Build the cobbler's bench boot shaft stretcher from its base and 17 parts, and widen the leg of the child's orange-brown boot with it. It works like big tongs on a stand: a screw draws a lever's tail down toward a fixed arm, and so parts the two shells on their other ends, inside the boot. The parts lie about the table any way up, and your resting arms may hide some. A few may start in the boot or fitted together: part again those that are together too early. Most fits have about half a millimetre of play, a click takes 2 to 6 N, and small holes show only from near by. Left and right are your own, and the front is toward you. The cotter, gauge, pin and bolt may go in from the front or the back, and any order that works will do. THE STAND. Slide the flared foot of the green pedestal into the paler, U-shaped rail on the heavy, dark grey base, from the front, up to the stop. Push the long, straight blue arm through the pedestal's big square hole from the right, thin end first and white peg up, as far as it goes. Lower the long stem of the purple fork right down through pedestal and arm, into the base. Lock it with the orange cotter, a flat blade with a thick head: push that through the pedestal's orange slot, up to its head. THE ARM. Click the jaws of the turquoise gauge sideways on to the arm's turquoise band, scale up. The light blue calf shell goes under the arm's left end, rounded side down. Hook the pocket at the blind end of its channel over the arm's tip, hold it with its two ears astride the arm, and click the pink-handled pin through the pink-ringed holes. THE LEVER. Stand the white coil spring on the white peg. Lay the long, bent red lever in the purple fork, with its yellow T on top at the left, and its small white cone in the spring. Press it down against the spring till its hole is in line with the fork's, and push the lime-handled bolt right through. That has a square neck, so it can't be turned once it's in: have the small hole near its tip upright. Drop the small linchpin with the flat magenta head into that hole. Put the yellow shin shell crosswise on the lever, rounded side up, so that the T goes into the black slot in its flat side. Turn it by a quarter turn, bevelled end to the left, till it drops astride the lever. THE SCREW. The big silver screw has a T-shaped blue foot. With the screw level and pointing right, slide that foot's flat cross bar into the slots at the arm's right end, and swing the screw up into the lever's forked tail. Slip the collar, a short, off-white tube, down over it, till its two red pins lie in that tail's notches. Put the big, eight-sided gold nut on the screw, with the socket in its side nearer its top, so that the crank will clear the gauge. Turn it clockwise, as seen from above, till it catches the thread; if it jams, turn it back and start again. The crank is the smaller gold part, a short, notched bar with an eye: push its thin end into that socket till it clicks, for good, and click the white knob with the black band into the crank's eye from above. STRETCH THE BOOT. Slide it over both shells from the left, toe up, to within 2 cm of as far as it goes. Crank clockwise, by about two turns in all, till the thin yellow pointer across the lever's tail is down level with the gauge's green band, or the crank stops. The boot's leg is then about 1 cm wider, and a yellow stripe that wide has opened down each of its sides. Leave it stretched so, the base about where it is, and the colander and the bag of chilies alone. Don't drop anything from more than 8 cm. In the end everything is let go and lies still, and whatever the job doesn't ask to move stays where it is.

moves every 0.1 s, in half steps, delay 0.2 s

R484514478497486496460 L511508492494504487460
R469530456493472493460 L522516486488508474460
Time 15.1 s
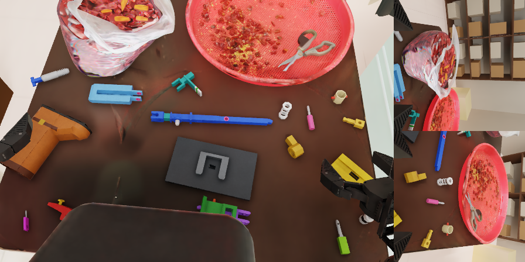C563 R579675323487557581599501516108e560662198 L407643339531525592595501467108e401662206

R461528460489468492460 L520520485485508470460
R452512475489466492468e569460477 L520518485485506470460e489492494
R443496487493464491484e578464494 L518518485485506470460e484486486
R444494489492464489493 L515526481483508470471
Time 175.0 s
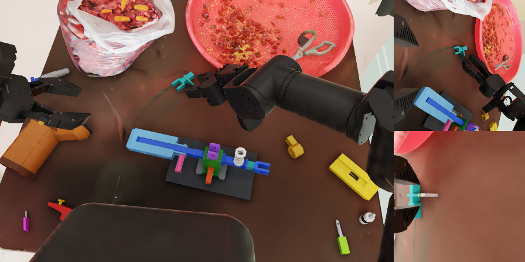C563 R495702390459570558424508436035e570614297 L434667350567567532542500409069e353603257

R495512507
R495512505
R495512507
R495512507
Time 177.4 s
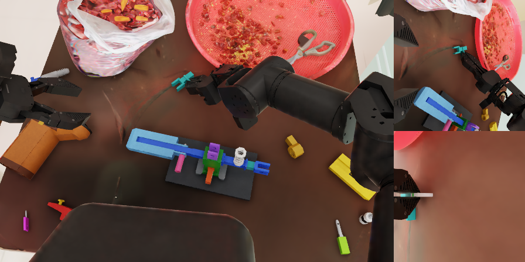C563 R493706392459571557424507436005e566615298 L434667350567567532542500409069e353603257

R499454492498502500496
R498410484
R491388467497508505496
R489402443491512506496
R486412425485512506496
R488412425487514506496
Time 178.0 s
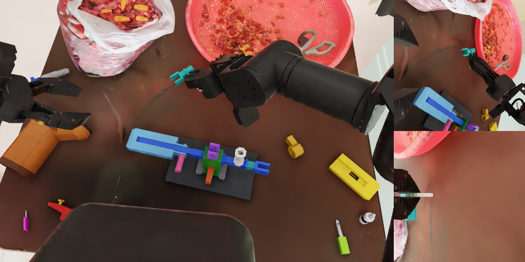C563 R493691386461573556420504440005e572608297 L434667350567567532542500409069e353603257

R495420418483518507496
R500432411479522507496
R506448424481522507496
R508460434483522507496e531510479
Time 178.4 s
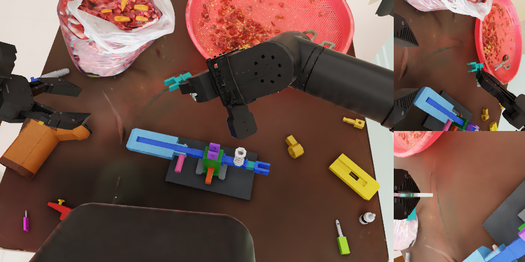C563 R491675369465579551413493451005e581602294 L434667350567567532542500409069e353603257

R509472452487518506496e524514482
R506478446485518508496
R513478439481524509496
R507484456487516506496
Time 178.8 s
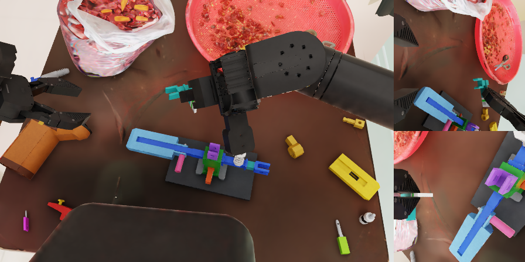C563 R493668356469583546407484467005e587603290 L434667350567567532542500409069e353603257

R510486458487518506496
R512482446481526509496
R515482439481528511496
R515484439482528513496
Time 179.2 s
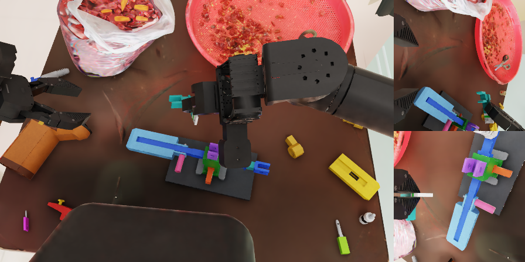C563 R495664346471587540404476485005e592603286 L434667350567567532542500409069e353603257

R515486441480528513496
R515488443480528513496
R514488447482530513496e525520468
R514490447480530513496e523522468
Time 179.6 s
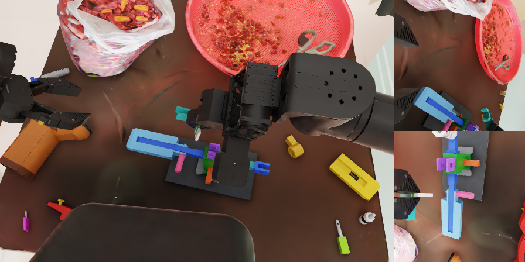C563 R498661334471590534406466509005e598605280 L434667350567567532542500409069e353603257

R512492447480528515496
R515492451482528513496
R513492453482528513496
R513492455480528515496
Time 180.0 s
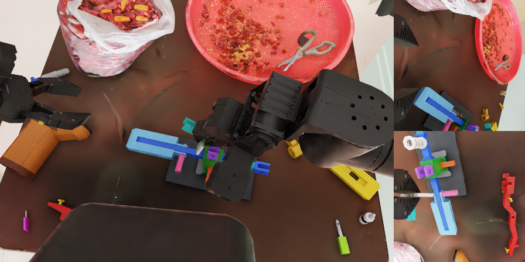C563 R501658324469591527415460535005e603608273 L434667350567567532542500409069e353603257

R514494457480528515496
R516496459482528515496
R514496457482528515496
R516498459482530515496
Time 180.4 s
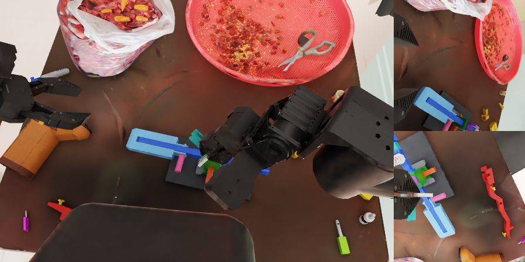C563 R503657316465591522427458555005e607608267 L434667350567567532542500409069e353603257

R514498463482528517496
R514500463480528515496
R517502467480528515496
R517502467482528517496
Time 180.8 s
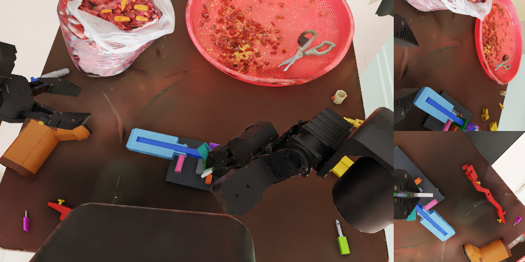C563 R505656307457588517449460576005e612606258 L434667350567567532542500409069e353603257

R520506471482528515496
R520508471482528515496
R520512473482528515496
R522514472480528515496
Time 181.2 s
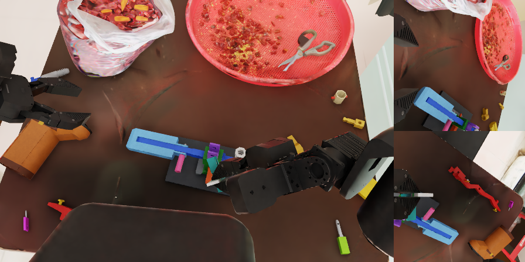C563 R508657301449585515471466590005e616603248 L434667350567567532542500409069e353603257

R525520476480528515496
R527526480480528515496
R532546485478528518496
R537560492478528518496
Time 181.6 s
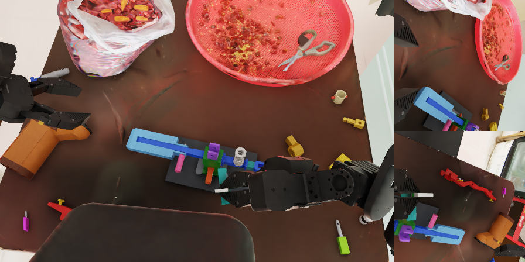C563 R512659296442580516494476597005e618596235 L434667350567567532542500409069e353603257

R540570498480522513496
R535570503483516509496
R531564505485516508496
R521546503489512508496
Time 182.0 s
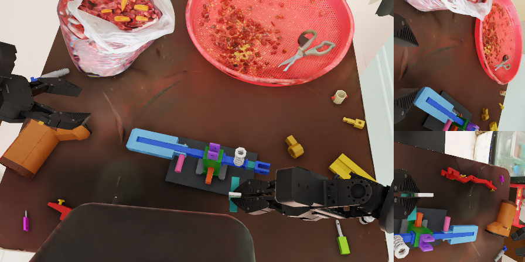C563 R518670296435574516512489599005e618592227 L434667350567567532542500409069e353603257

R518534509492506503496
R513524516494504503496
R511518519496504503496
R510516513496504503496
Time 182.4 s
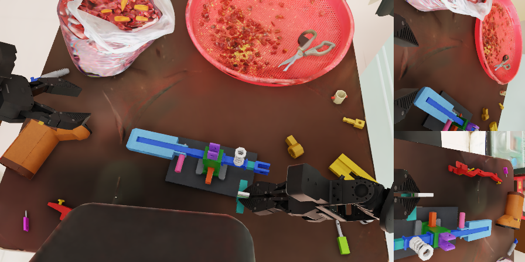C563 R523679299434573517520496598005e619594228 L434667350567567532542500409069e353603257

R507512509
R505510507496502503496
R503510508
R505510505
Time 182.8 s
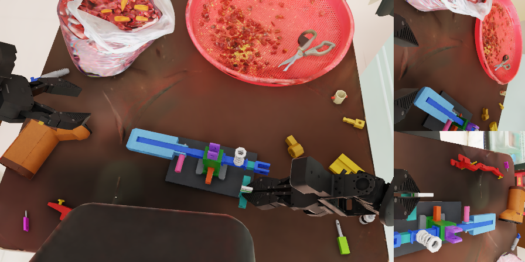C563 R525681302433572517522497598005e619596229 L434667350567567532542500409069e353603257

R505508505498502502496
R505508505
R502506502
hold
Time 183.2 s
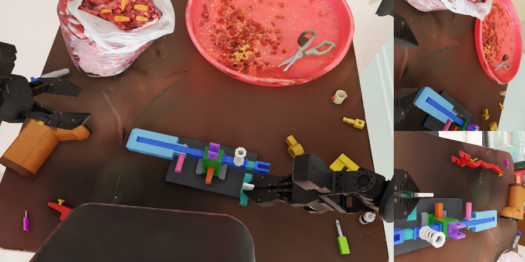C563 R526683304432571517523498597005e619597230 L434667350567567532542500409069e353603257

hold
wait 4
R501500504
R502502510
R504502514
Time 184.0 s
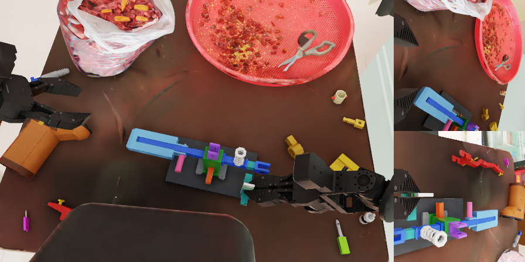C563 R526684304432571517523499597005e619597231 L434667350567567532542500409069e353603257

R504500515
R504498514
R502498510
R501498506
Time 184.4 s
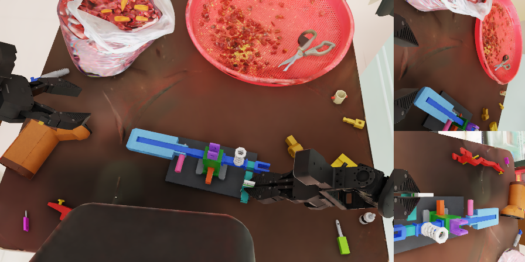C563 R526684306432571517523499597005e618598232 L434667350567567532542500409069e353603257

hold
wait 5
R500500500498498500496
R502500502
R501500508
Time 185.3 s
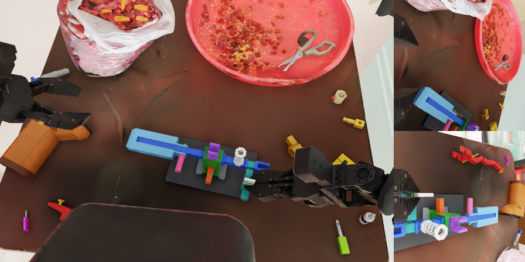C563 R526684306432571516523499597005e618599232 L434667350567567532542500409069e353603257

R501500508
R501500508
R503500508
R503500508
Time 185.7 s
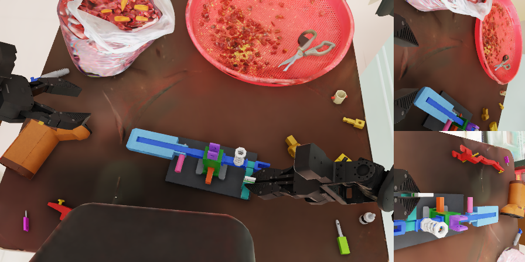C563 R527684308432571516523500597005e618599233 L434667350567567532542500409069e353603257

R503500508
R501500508
R501500508
R503500508
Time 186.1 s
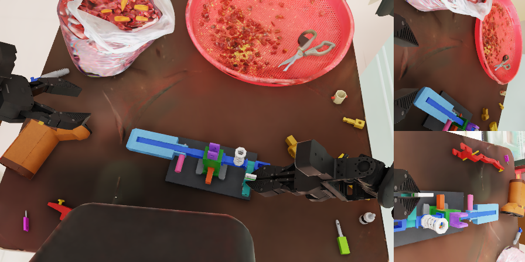C563 R527684309432571516523500597005e618600234 L434667350567567532542500409069e353603257

R504500510
R504500514
R505498517
R505498519
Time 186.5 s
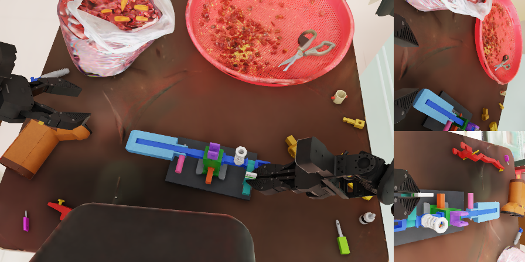C563 R528684310432571515522501597005e618601234 L434667350567567532542500409069e353603257

R500500500500500500496
hold
hold
hold
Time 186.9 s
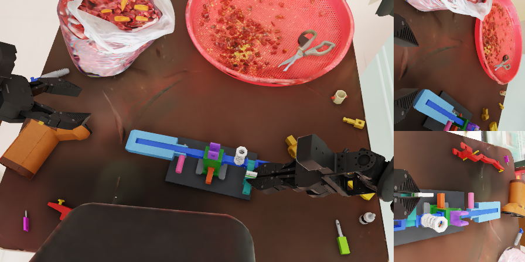C563 R528684310431571514522502598005e618601235 L434667350567567532542500409069e353603257

hold
R502500498500496502496
R501502492503494504496
R500502490503496504496
R501502492
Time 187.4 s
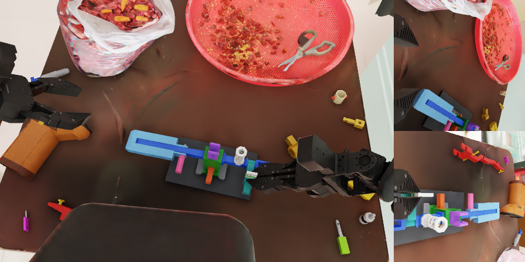C563 R528684310431571514520501598005e618601235 L434667350567567532542500409069e353603257

R501502496
R502504498
R501504496
R499502496
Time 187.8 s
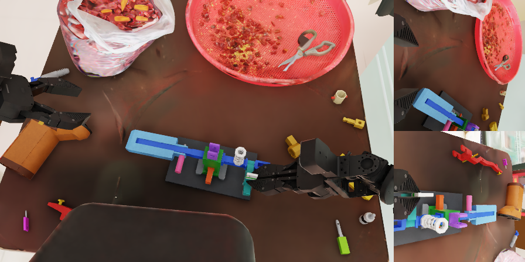C563 R528684309430570514519500598005e618601234 L434667350567567532542500409069e353603257

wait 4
R497500496500500498496
R497500494499500496496
R498498502
R500496512
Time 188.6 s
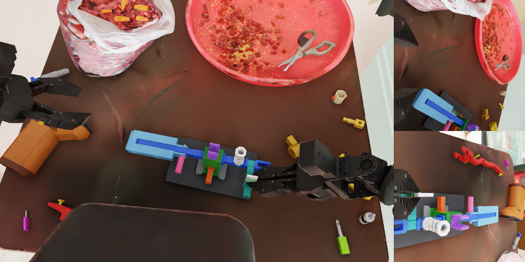C563 R528685308430571513519501598005e618601234 L434667350567567532542500409069e353603257

R500498512
R501498508
R501496506
R501492508
